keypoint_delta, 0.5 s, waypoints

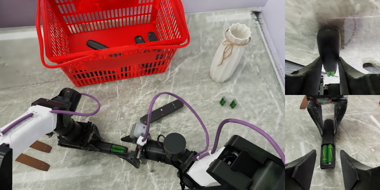R -68 802 218, -96 15 25, 26 3 97, 46. L -155 840 237, 25 97 -7, 24 1 97, 32. Camera 870, 0 90 44, 100 0 0

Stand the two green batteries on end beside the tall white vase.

R493499501498497492498494502 L500500500493500469508500532
